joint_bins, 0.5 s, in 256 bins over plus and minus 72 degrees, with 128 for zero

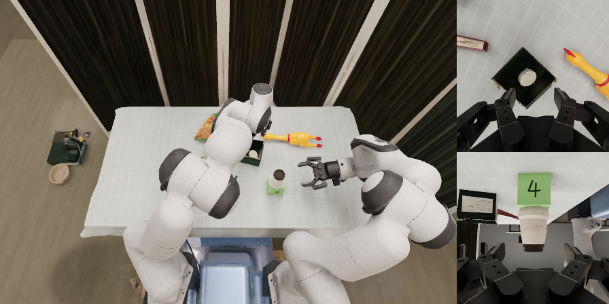R joints -60 27 29 -126 40 95 -15, 412 -278 153, -11 94 -31, -99 -12 0, 85. L joints -51 29 25 -101 -17 127 -99, 580 -75 171, 1 -4 -100, 58 -81 4, 57. Camera -83 17 1209, 48 3 -88, 8 -100 1

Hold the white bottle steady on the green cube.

128 128 128 128 128 128 128 254 129 128 127 128 128 128 128 255
